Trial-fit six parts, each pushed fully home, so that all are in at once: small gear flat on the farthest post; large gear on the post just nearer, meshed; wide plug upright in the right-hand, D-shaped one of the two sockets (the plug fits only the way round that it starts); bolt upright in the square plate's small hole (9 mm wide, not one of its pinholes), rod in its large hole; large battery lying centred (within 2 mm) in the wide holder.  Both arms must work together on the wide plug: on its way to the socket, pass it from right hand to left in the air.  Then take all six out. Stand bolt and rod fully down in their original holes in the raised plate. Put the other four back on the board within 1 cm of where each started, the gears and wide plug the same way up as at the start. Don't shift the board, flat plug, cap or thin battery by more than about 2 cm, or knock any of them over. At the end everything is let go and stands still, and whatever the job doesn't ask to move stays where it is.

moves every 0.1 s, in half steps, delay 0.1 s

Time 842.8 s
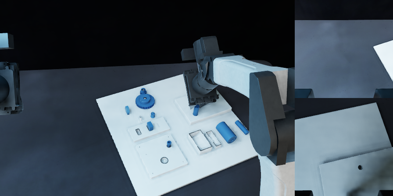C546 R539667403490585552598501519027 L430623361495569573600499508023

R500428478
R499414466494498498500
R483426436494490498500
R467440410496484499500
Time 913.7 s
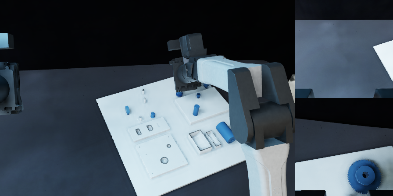C546 R528670423484573566597501523020 L430623361495569573600498508023

R499512502
R500510500
R500510500
R500510500
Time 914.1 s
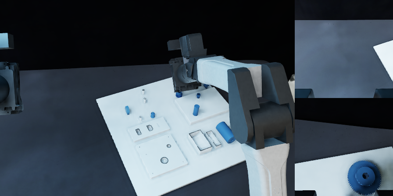C546 R528670423483573567597501523023 L430623361495569573600498508023

R498510499
R498510499
R499504497
R499500497
R499492497
R499484497
R501456496
R501426496
R510392475
R519364455503502499500
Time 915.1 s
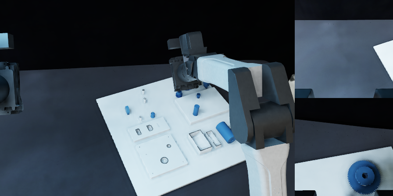C546 R528668423484573566597501523023 L430623361495569573600498508023

R535362417504504501500
R547374394506506499500
R555404376501508498500
R559428373497508498500
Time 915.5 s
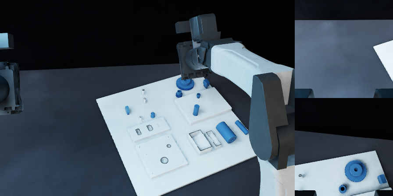C546 R532647413483568571598501522023 L430623361495569573600498508023

R558440375494508498500
R559438373495510497500
R555436373495508497500
R553434372495508497500
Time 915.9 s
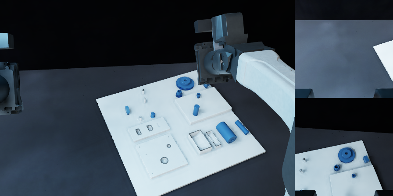C546 R541635396486566574598501518023 L430623361495569573600498508023

R551444382494508498500
R546458389492508497500
R537480407488504497500
R527494421485502497500
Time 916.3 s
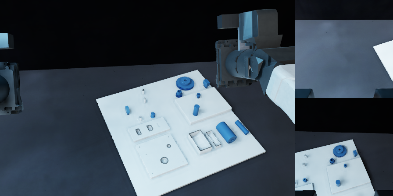C546 R548621382489562578599501513023 L430623361495569573600498508023

R517508444483500496500
R509516458483500496500
R504516469486498495500
R504512473491498496500
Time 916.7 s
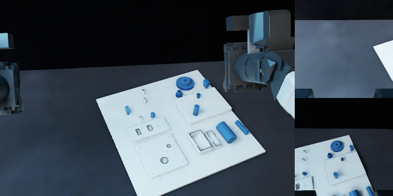C546 R551620376491564577599501511023 L430623361495569573600498508023

R502510475491498496500
R501510477492498497500
R502508479492498497500
R500504486
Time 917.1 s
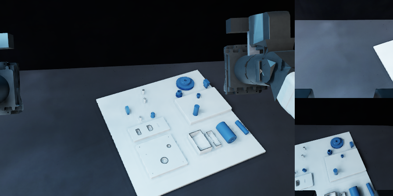C546 R551621375491566575599501511023 L430623361495569573600498508023

R500502493
hold
hold
R501496503
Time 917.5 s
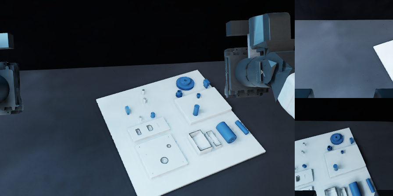C546 R551622373491568573599501512023 L430623361495569573600498508023

R499496504
R499496504
R499496504
R501496503
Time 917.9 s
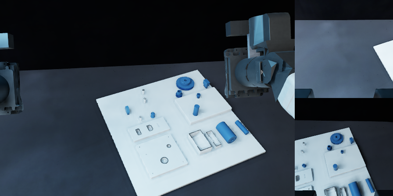C546 R551622373491568573599500512023 L430623361495569573600498508023

R499496504
R498496503
R498496503
R501496503
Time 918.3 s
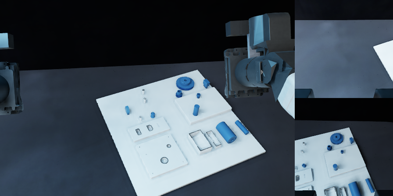C546 R551622373491568573599500512023 L430623361495569573600498508023

R501496503
R501496503
R498496503
R501496503
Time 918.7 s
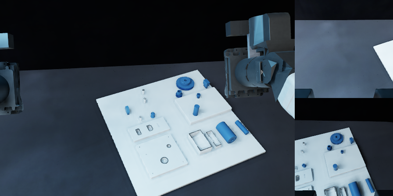C546 R551622373491568573599500512023 L430623361495569573600498508023

R501496503
R501496503
R499496502
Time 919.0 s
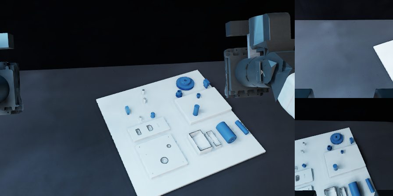C546 R551622373491568573599500512023 L430623361495569573600498508023

R499496502
R501496503
done
